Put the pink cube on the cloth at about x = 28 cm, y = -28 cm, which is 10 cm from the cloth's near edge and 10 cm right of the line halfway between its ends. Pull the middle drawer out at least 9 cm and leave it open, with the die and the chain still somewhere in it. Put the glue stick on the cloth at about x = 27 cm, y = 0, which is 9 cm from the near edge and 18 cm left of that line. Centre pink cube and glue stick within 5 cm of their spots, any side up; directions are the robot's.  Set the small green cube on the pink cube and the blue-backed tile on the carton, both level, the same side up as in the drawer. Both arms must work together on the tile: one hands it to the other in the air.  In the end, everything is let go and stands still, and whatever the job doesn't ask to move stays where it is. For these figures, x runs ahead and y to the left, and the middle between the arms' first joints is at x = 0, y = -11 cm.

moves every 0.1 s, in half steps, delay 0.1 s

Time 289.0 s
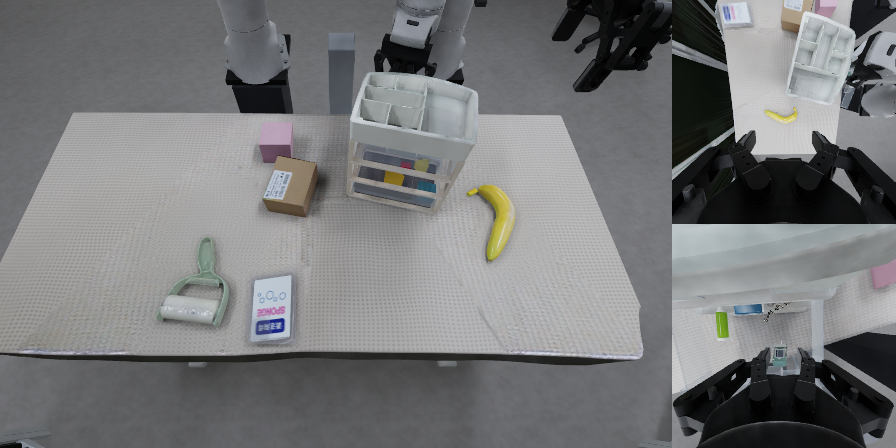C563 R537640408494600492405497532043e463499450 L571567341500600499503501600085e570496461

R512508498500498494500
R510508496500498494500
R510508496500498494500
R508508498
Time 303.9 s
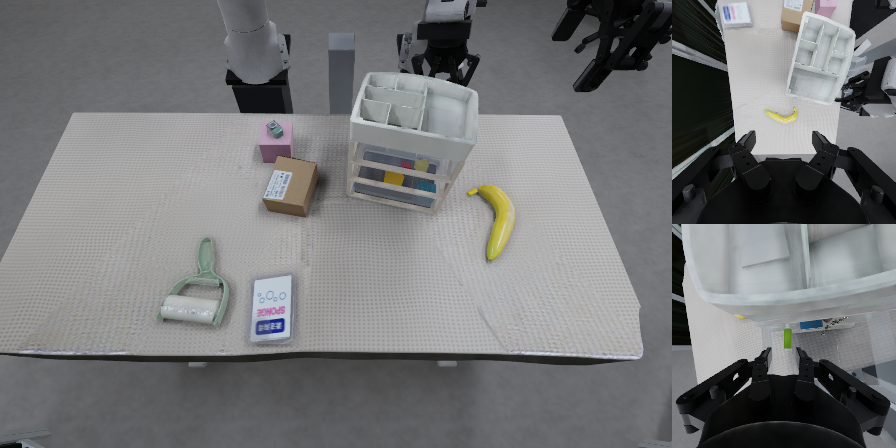C563 R559632396509592462408522531038e465503436 L571567341500600499503501600085e570496461

hold
hold
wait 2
R498508496496500498489
R496516492494502498489
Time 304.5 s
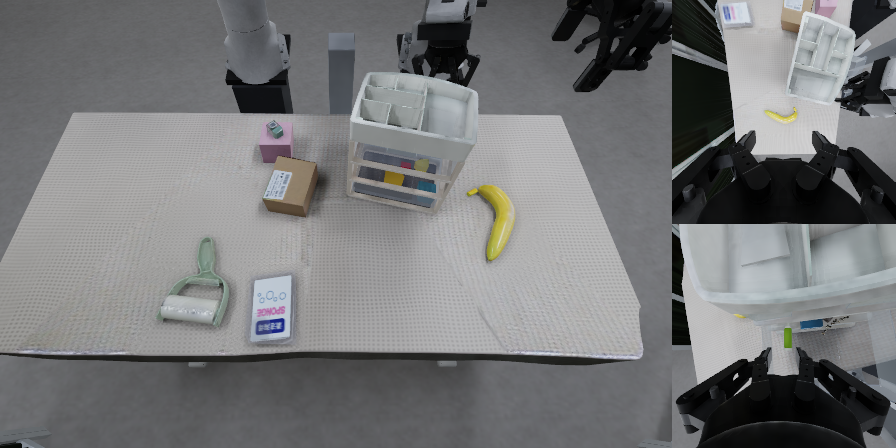C563 R559633396509592462408523531036e465503436 L571567341500600499503501600085e570496461

R494530488494502496493
R494540488496504496500
R496542490
R498542494
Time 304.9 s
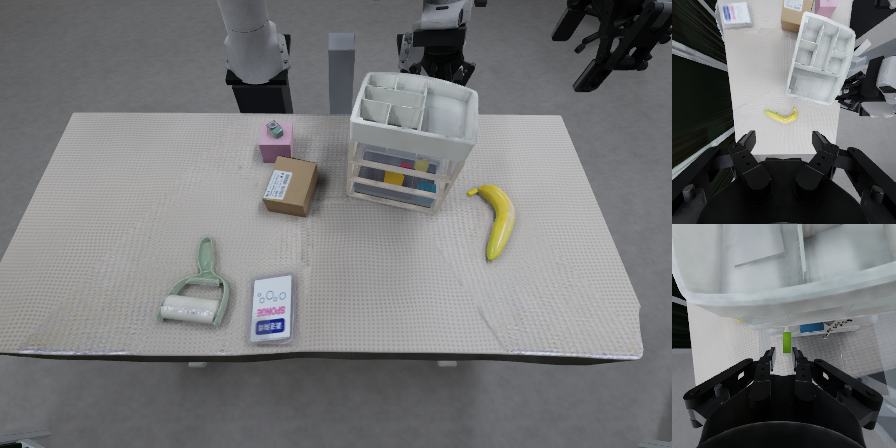C563 R558636394511590458408525531027e466504433 L571567341500600499503501600085e570496461

R502532496
R504522498
R506512498
R506504498
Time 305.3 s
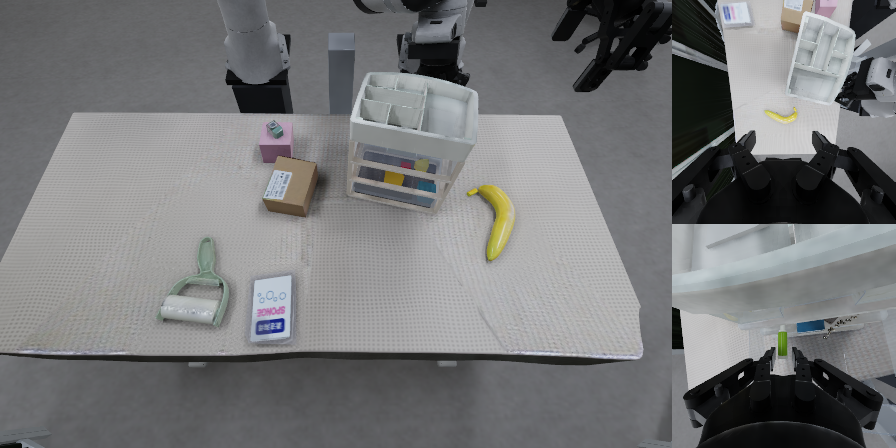C563 R558641393511590459409526532027e467507429 L571567341500600499503501600085e570496461

R504498498
R502496498
R500498498
R500498498
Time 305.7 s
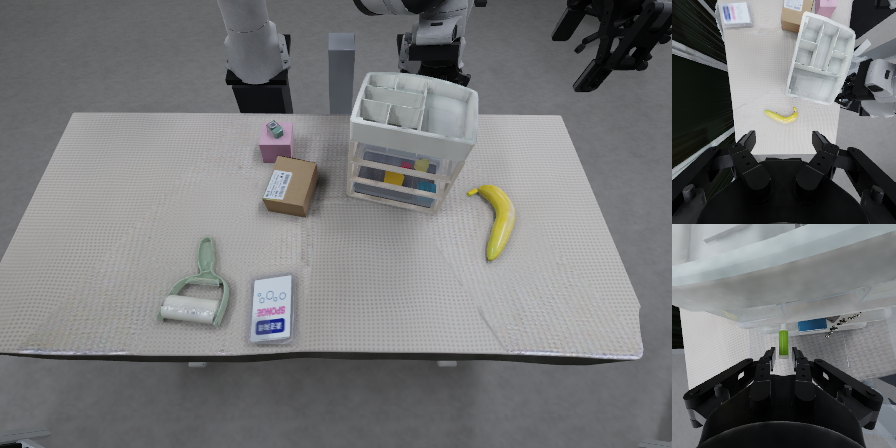C563 R558642394512590459409526532027e467507428 L571567341500600499503501600085e570496461

R498498496
R498498496
hold
hold
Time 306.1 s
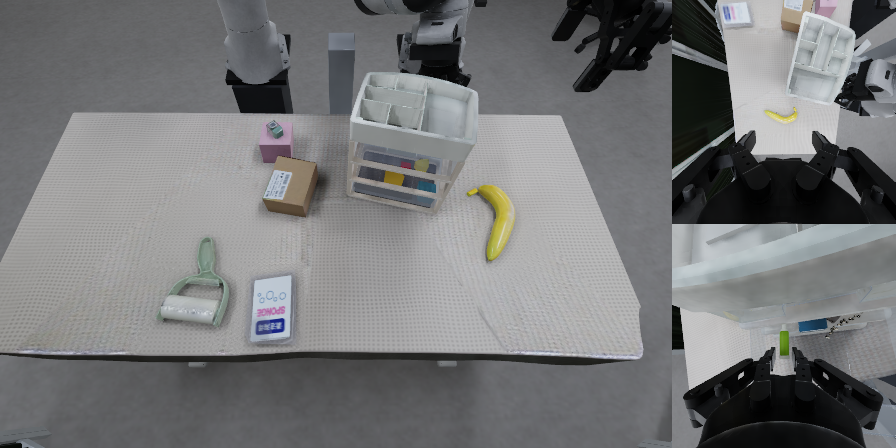C563 R558641393511590458409526532027e467507428 L571567341500600499503501600085e570496461

hold
hold
R500500500500500500473
R500500500500500500473
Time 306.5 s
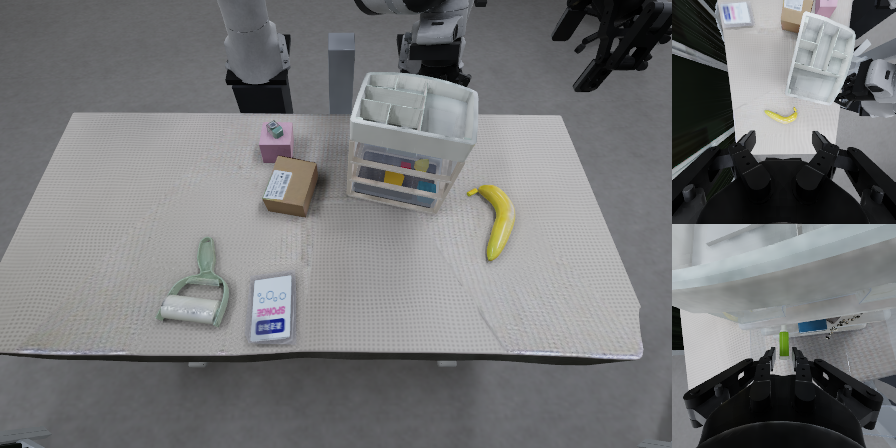C563 R558641393511590458409526532025e467507428 L571567341500600499503501600085e570496461

R500500500500500500477
R500500502500500500483
R500500502500500500483
R500500502500500500483
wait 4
R498490504
R500480506
R504464526508500498490
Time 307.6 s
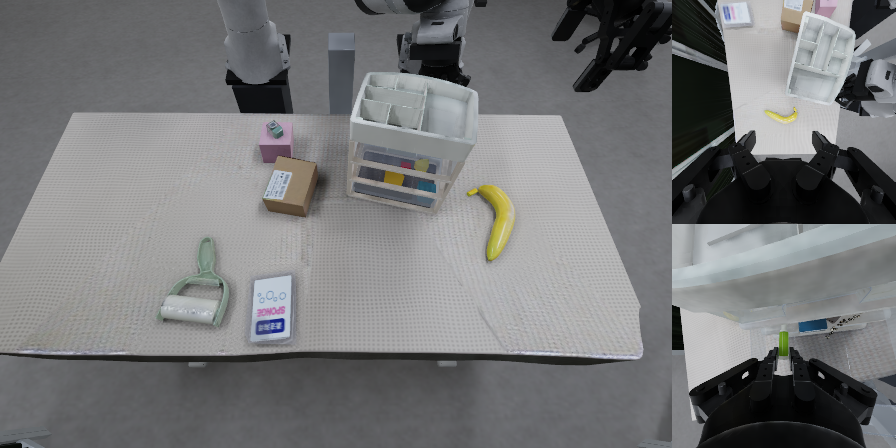C563 R558641393511590458409526532017e467507428 L571567341500600499503501600085e570496461

R509448542514500496490
R507426548516496496490
R501414544516494496490
R478424530508502494490
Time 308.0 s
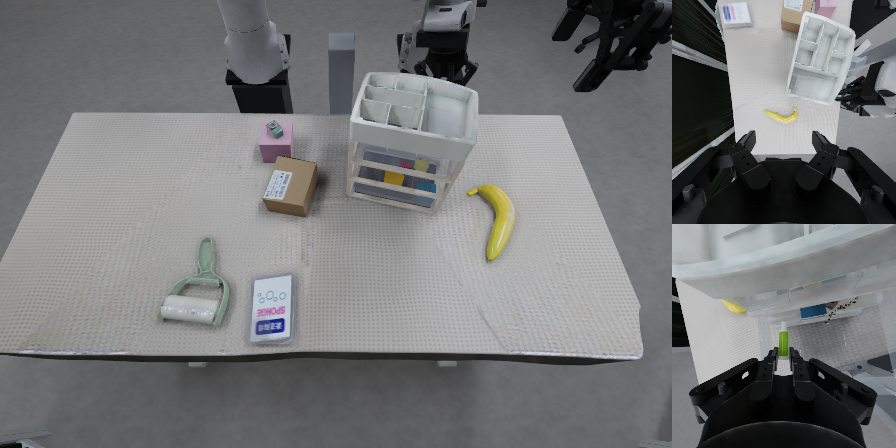C563 R562636400511593466410524536017e466505433 L571567341500600499503501600085e570496461

R460438519500512492490
R424462515494534490490
R396478514490554488490
R384484510486558488490
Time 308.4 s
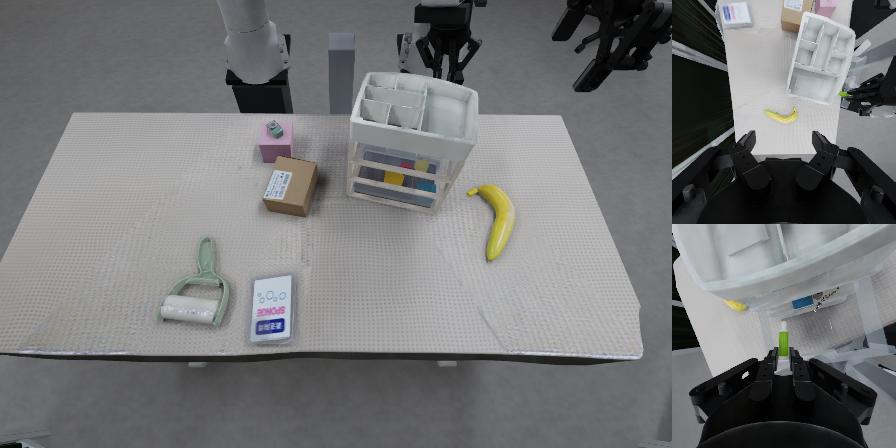C563 R559628405512595471416525548017e463500449 L571567341500600499503501600085e570496461

R384482506482558488490
R382472504480560490490
R380462502482562494490
R392456496486556498490
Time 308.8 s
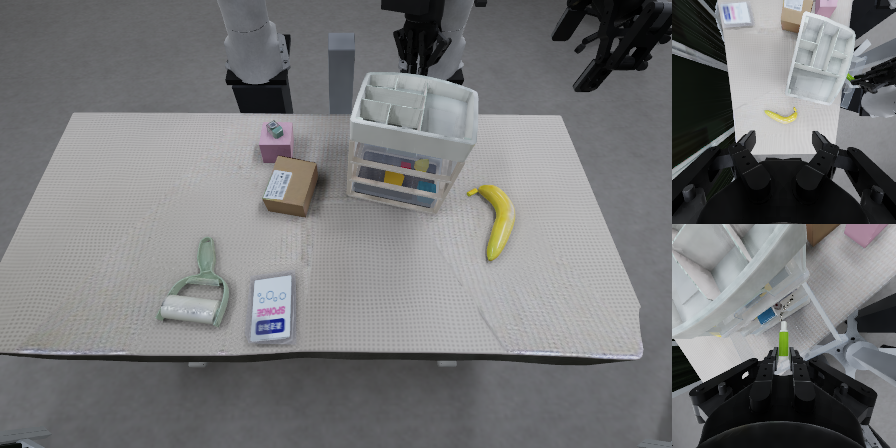C563 R544627409504594466434528570017e460498472 L571567341500600499503501600085e570496461

R404454491488550500490
R420454487496552500490
R428458487504554498490e459512553
R436466489510554498490
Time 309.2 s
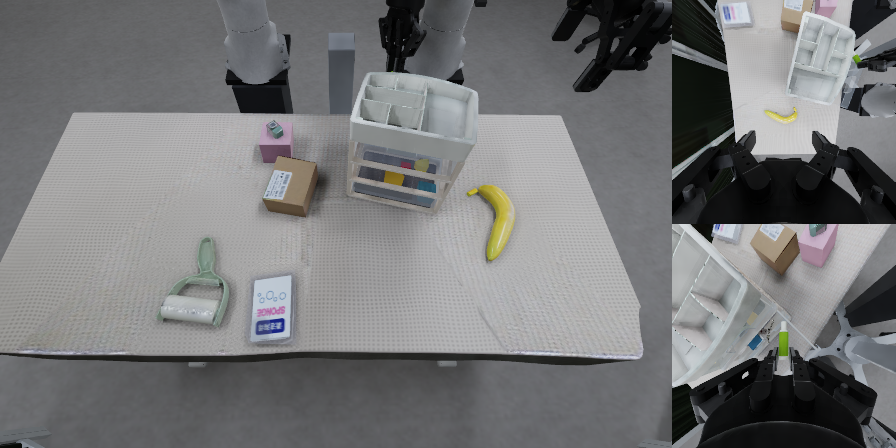C563 R532622409494593464454529584017e454500486 L571567341500600499503501600085e570496461

R444472491512552496490
R452478497516556490490
R458482501520560486490
R458488503524570480490
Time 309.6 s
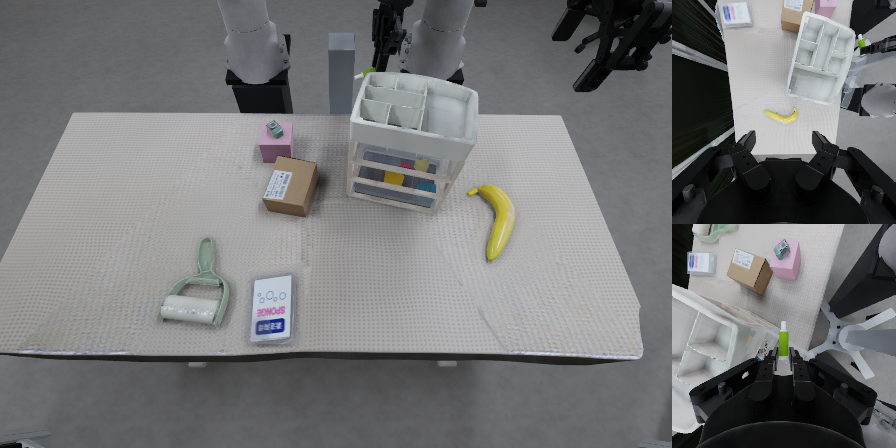C563 R523619408486595473480524595017e450501488 L571567341500600499503501600085e570496461

R456492505528580476490
R454502507532590474490
R452510507534596473490
R450520507534600475490
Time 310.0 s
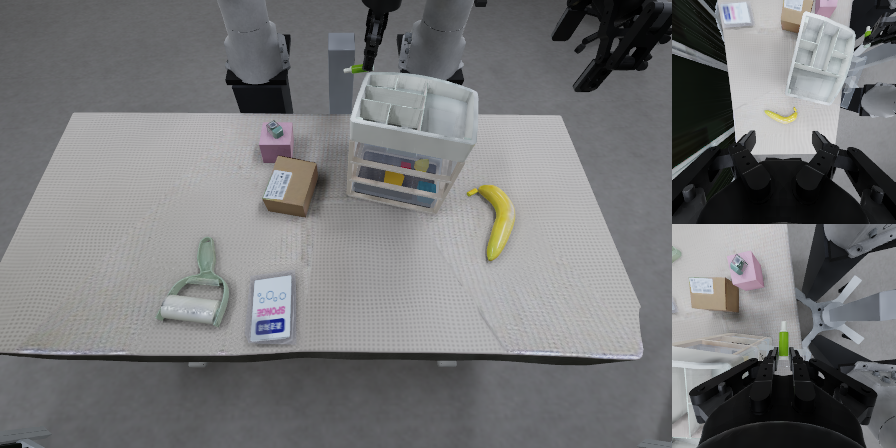C563 R518618410490599494521508597017e449500488 L571567341500600499503501600085e570496461

R450528505536604477490
R452534505536604481490
R456538503536602483490
R462544503536598485490
